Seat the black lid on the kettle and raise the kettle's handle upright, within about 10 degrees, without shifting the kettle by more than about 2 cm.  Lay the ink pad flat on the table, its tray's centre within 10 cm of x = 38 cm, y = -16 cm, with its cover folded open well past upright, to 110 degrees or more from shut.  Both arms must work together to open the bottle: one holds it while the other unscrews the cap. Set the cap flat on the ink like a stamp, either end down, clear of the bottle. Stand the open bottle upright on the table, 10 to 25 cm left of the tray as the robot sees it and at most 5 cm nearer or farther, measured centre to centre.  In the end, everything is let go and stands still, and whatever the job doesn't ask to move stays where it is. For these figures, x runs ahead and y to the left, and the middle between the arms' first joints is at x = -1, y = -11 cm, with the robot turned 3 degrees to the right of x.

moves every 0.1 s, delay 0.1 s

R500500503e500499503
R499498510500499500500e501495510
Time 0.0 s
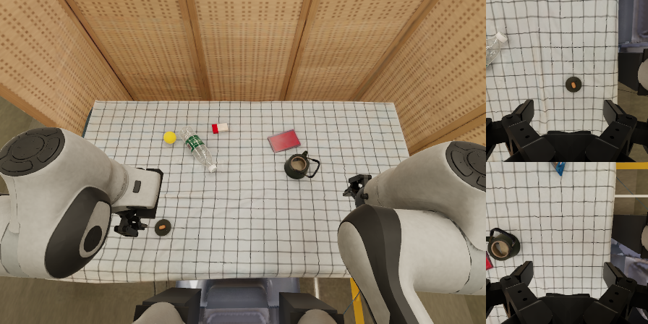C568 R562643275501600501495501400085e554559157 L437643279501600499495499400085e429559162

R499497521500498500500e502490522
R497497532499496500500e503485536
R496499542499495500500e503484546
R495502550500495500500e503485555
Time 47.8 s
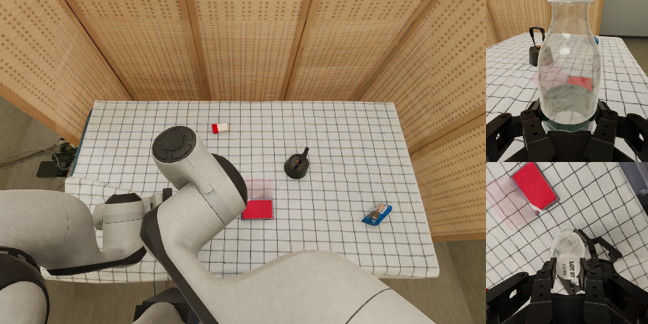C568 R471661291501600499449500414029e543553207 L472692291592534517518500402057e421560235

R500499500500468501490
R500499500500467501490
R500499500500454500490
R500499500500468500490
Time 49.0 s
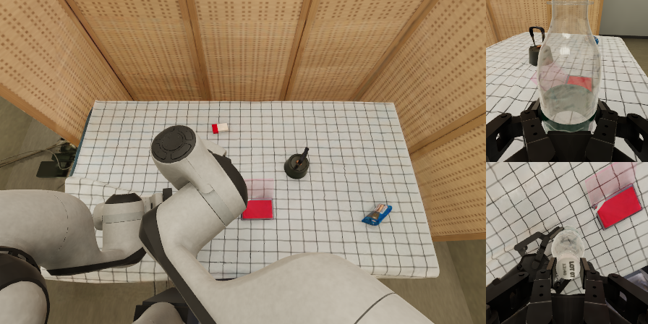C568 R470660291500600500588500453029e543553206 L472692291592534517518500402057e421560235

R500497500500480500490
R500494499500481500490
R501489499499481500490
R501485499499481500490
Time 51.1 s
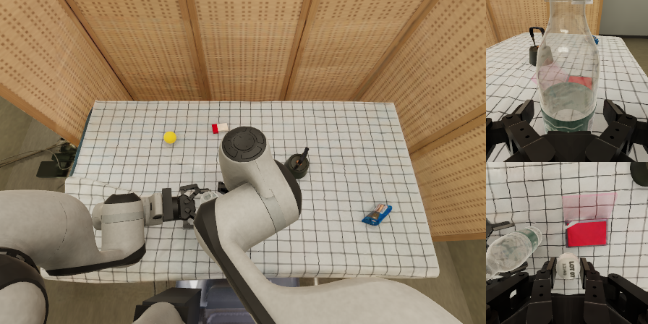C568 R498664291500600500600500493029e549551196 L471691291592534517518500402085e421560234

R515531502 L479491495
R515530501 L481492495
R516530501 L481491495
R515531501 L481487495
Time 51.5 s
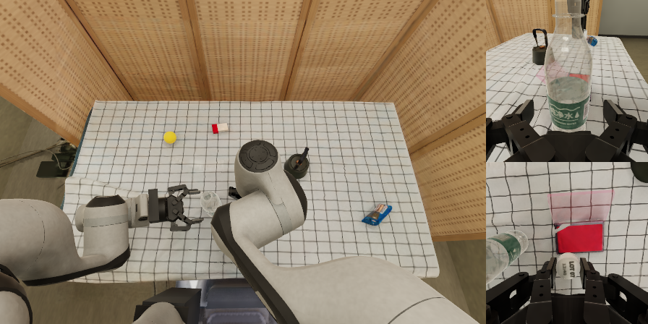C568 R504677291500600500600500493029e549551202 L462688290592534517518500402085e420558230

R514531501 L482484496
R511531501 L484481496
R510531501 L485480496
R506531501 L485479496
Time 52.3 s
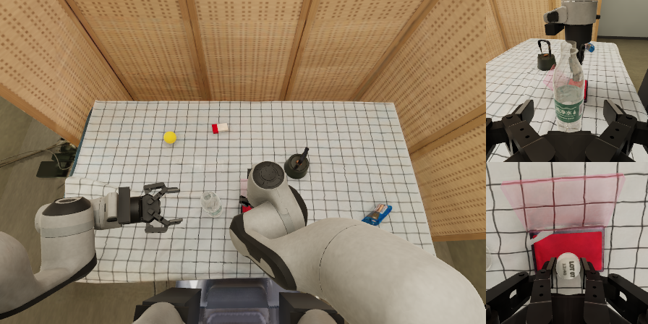C568 R510702291500600500600500493029e545556220 L450674287592534517518500402085e422553216

R500521501
R500511501
R500505501
R500503501
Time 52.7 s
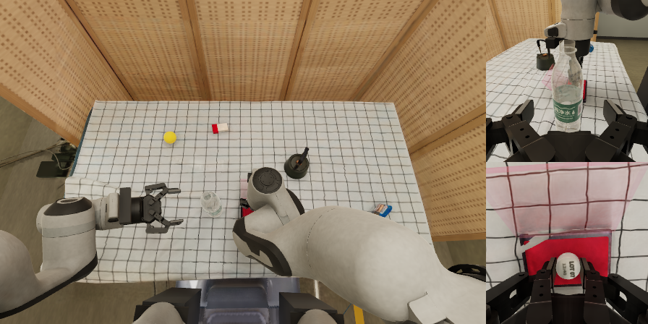C568 R511710291500600500600500493029e543559227 L450675287592534517518500402085e422553217

R499503501
R499503500500500500522
R499502500500500500522
R499502500500500500522
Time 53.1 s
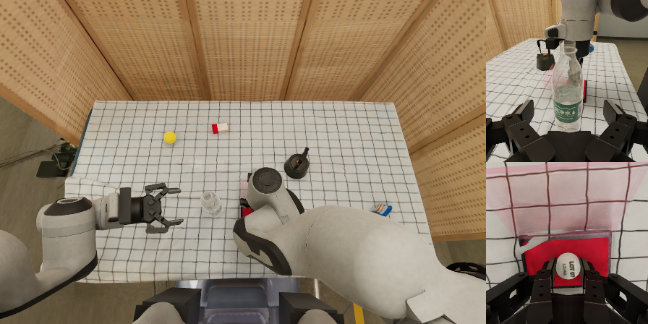C568 R511711292500600500600500493032e543560227 L450675287592534517518500402085e422553217

R500501500501500500514
R500500500501500500505
hold
R500485500
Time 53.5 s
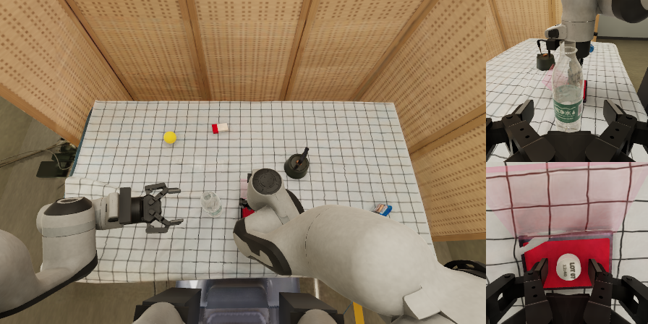C568 R510711292500600500600500493050e543559227 L450675287592534517518500402085e422553217

R500469500
R500462499
R501476497
R501487498
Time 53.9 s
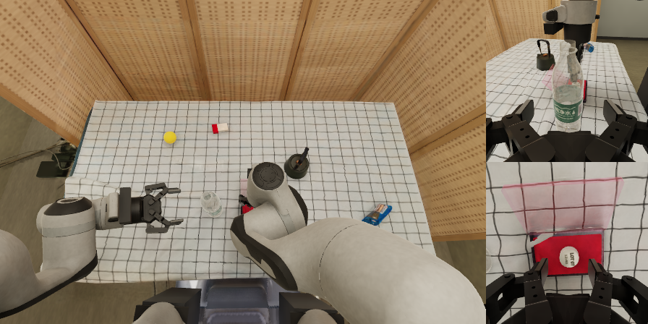C568 R510700292500600501600500493050e545555218 L450675287592534517518500402085e422553217

R501487499
R500482500
R500484499
R500491499
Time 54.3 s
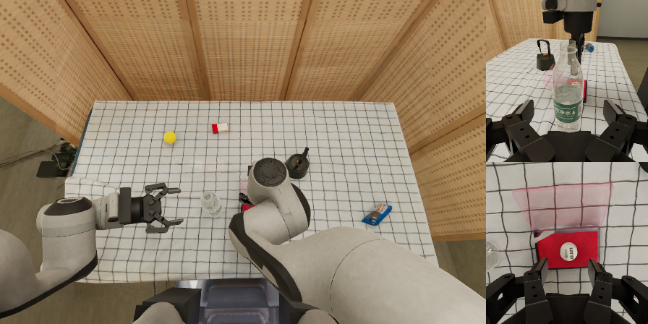C568 R510694292500600501600500493050e547554213 L450675287592534517518500402085e422553217

R500493499
R500492499
R500491499
R500492499
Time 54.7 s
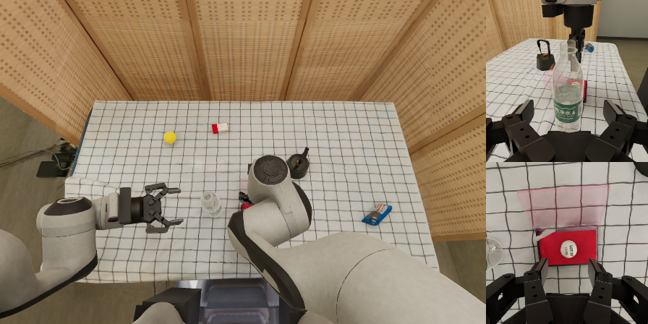C568 R510691292500600501600500493050e547553210 L450675287592534517518500402085e422553217

R500493499
R500496499
hold
hold
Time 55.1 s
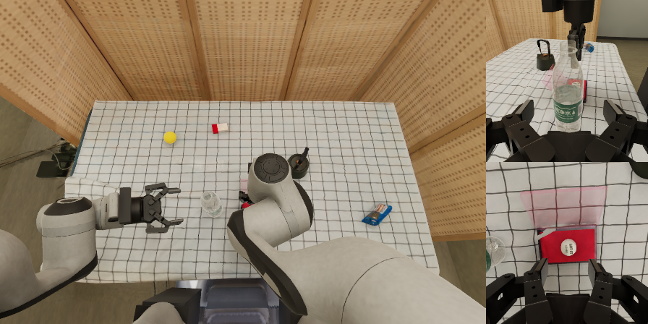C568 R510688292500600501600500493050e548552208 L450675287592534517518500402085e422553217

hold
hold
hold
hold
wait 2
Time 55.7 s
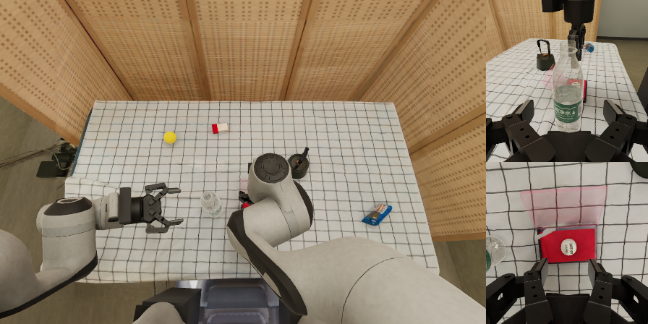C568 R510688292500600501600500493050e548552208 L450675287592534517518500402085e422553217

hold
hold
hold
hold
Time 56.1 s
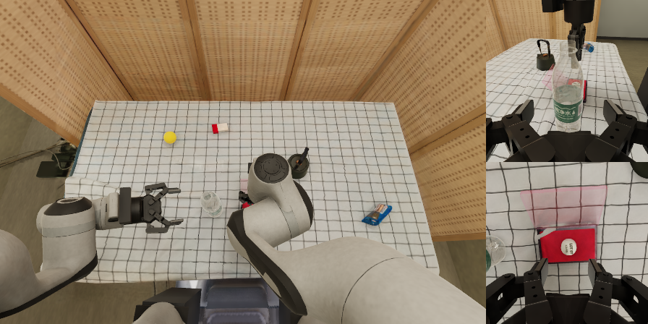C568 R510689292500600500600500493050e548552208 L450675287592534517518500402085e422553217

hold
hold
hold
hold
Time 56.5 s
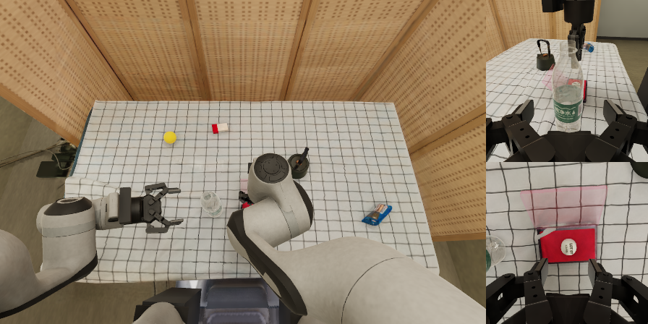C568 R510689292500600500600500493050e548552208 L450675287592534517518500402085e422553217

done
